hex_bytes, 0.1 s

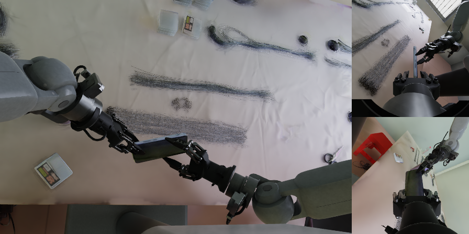R 206 716 117, -76 46 46, -11 -79 60, 72. L 127 702 118, 75 62 -25, 24 -60 -76, 45. Camera 850, 30 92 27, 95 -31 0

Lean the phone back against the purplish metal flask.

800800800800800800A8E7FC8018358008008007FF
